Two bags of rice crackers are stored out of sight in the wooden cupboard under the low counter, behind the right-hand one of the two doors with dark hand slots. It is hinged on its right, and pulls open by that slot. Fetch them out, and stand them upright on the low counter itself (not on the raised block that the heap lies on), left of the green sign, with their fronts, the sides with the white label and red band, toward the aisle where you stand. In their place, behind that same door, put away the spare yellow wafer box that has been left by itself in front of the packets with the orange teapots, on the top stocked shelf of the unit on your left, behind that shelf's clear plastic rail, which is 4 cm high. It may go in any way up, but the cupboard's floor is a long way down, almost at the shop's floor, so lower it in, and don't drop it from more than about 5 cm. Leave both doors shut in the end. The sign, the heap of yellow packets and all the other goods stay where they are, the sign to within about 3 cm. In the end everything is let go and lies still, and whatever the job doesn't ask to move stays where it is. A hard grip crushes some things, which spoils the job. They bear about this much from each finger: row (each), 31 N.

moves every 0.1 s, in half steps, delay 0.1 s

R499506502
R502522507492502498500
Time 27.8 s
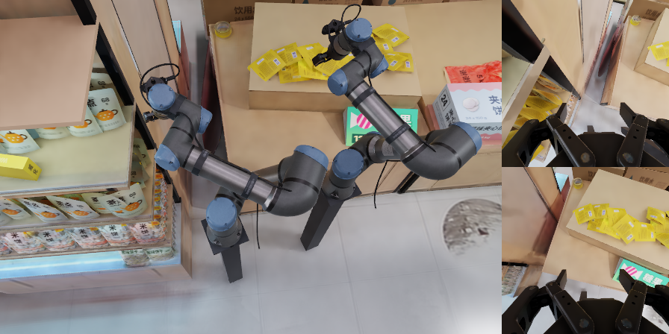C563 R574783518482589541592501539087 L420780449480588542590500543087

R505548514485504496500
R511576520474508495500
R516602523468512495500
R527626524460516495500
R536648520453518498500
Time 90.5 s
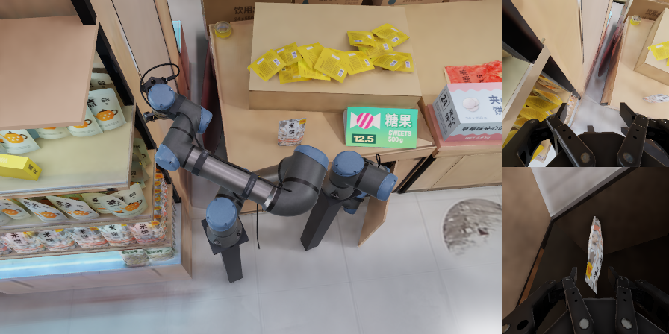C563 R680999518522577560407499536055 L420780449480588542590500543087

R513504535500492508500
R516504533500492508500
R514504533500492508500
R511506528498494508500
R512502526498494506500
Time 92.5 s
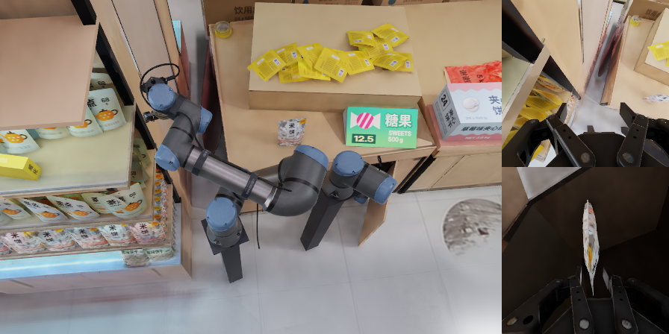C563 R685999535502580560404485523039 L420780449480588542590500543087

R501502504
R501502504
R501502504
R503502505499498502500
R501502504
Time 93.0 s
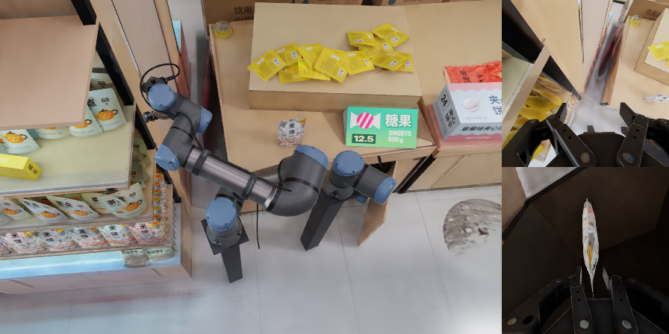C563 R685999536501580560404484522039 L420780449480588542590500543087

R501500504
R500500506
R502500507499498502500
R502502507
hold
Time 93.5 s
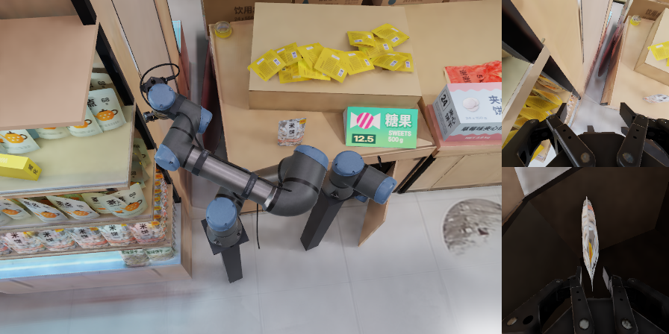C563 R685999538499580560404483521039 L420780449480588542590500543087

hold
hold
hold
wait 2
R500498500500500500469
R500498500500500500469
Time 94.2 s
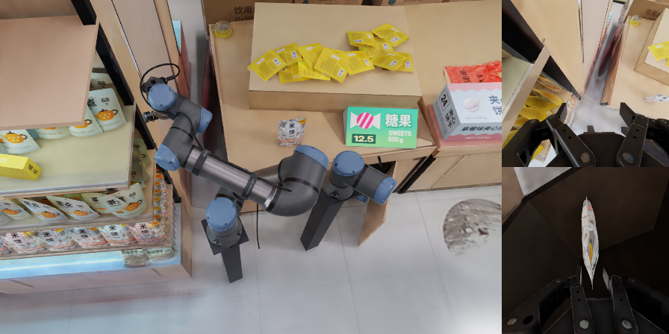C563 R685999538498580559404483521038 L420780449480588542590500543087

R500498500500500500471
R501500502500500500487
hold
hold
hold
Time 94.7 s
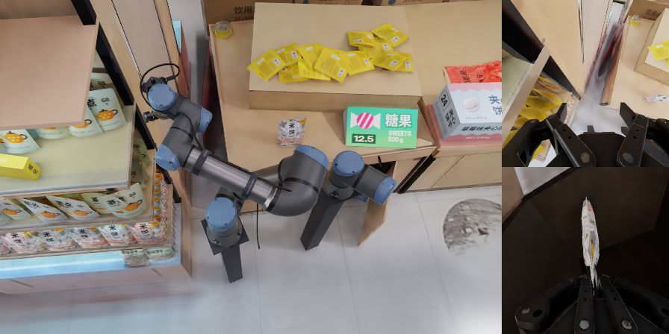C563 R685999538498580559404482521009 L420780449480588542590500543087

hold
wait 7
R498492491502500501500
R497484481504500499500
R497480474506500500500
R497480474507500498500
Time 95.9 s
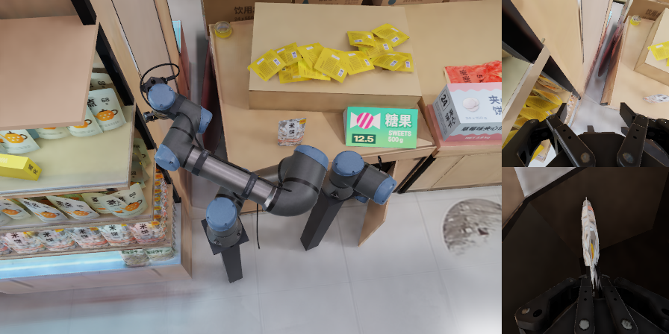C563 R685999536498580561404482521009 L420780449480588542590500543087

R497480474506500500500
R497486481
R498492491
hold
hold
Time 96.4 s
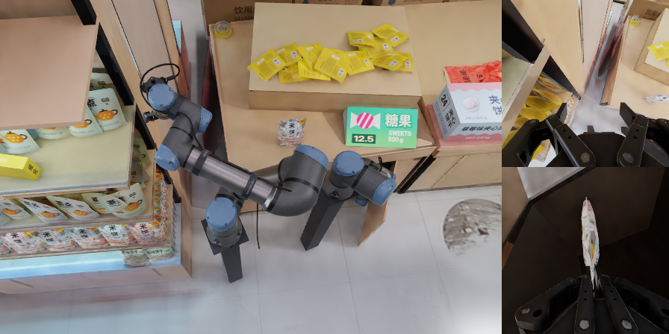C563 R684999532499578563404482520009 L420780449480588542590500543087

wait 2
R499500498
R496502491499496498500
R495502482495492495500
R491500473494486492500
R487498463490482491500
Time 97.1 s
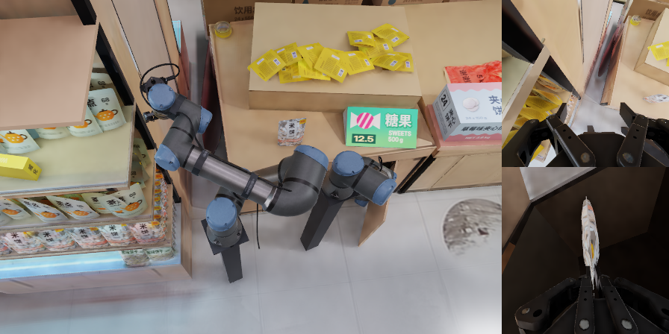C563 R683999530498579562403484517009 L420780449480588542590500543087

R481494455490476491500
R475486446488472491500
R471478438487468488500
R466468428487466488500
R463458424487464488500
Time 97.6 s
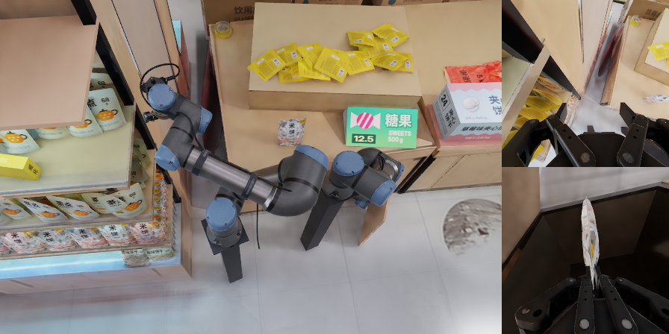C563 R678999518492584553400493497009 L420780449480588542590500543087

R456446418488462491500
R449436412488460492500
R446424409488458492500
R444412408489458495500
R444404410491458495500
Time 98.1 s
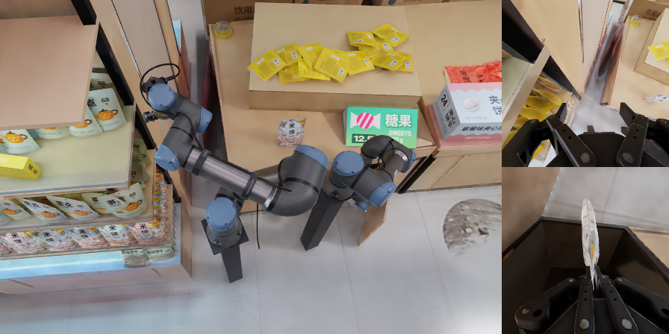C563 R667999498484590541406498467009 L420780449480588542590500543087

R442398410492460498500
R439394411494460498500
R442394418494462500500
R446398425496466501500
R450404432498470501500
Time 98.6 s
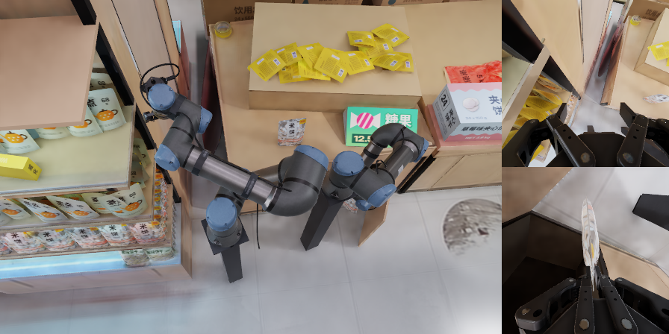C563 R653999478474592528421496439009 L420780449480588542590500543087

R456416440499474502500
R463428453499478502500
R474446466499484502500
R485466479500490500500
R494486490
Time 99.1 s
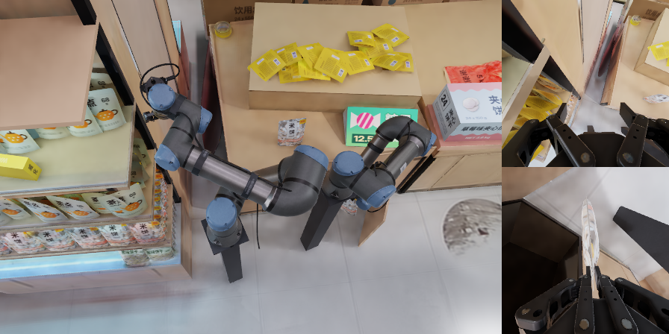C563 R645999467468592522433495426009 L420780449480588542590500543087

R499496498
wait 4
R501496502
R506482508499502504500
R516460519500504506500
R525434530502504509500
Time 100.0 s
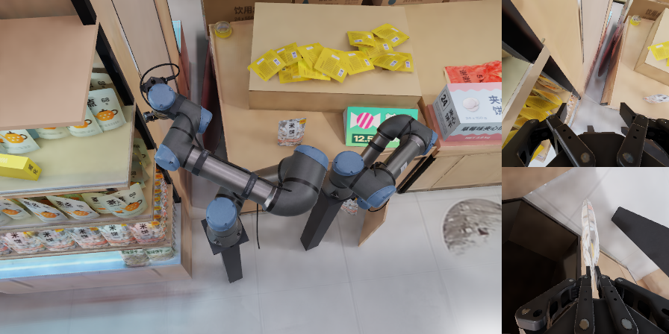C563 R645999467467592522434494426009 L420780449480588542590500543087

R530412535503504511500
R534390536503506513500
R533370532504508516500
R530352527504508516500
R524338519505508518500
